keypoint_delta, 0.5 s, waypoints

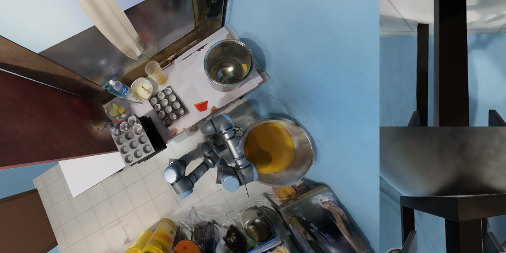R 358 1499 32, 93 -20 -30, -29 7 -96, 72. L 365 1726 -13, 87 25 43, -45 0 89, 71. Camera 1956, -13 99 8, 99 13 0

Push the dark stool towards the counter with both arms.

R510531481490474518504461523 L500501499498501504502501496
